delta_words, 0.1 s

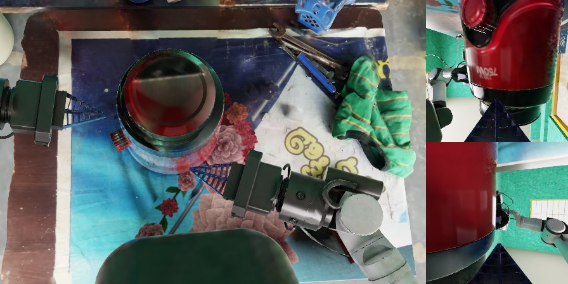R 32 798 117, -93 22 29, -30 0 -95, 0. L -138 794 214, 96 27 -4, 4 0 100, 0. Camera 977, 8 98 21, 100 -8 0

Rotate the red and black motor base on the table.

R left 6 up 3 tipaway 0 L right 1 down 1 tipaway 0
